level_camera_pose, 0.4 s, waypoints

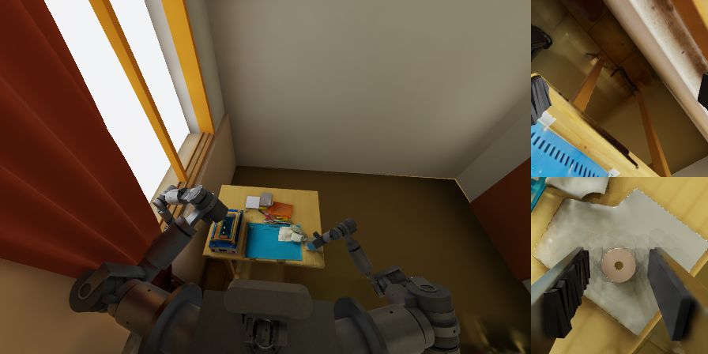R 314 1245 543, -15 96 25, 86 0 51, 37. L -488 1146 558, 1 100 1, -71 0 71, 96. Camera 1277, 1 76 65, 100 -1 0
R579811386485596525586500551037 L378786389501600501429500571096

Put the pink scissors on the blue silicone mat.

R579800386484595526586500551030
